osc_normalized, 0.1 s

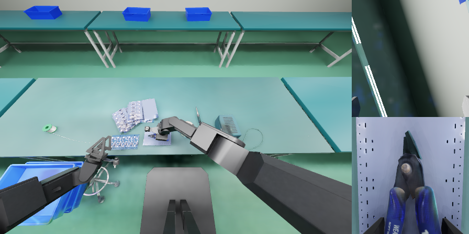R 456 130 38, 0 34 -94, 100 0 -1, 49. L 383 369 199, 89 -35 28, 39 31 -87, 89. Base. Camera 220 26 702, 50 -1 -87, 0 -100 1

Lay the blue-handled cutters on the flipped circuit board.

[0.000, 0.003, -0.019, 0.000, 0.000, 0.000, 0.85, 0.000, 0.000, 0.000, 0.000, 0.000, 0.000, -0.80, 0.000, 0.000, 0.000]
